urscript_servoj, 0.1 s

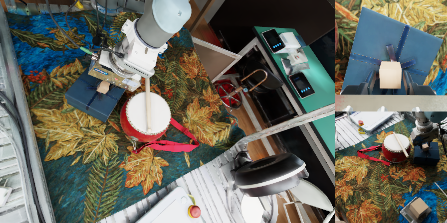R joints -23 -86 105 -108 -105 4, 463 -163 103, -11 -24 -96, -42 -87 26, 41. Camera 772 -317 668, -24 50 -83, 38 84 40
servoj([-0.3952, -1.5082, 1.8324, -1.8785, -1.8368, 0.0677])
rq_move(160)

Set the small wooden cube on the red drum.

servoj([-0.3936, -1.5014, 1.8299, -1.8758, -1.8398, 0.0694])
rq_move(255)
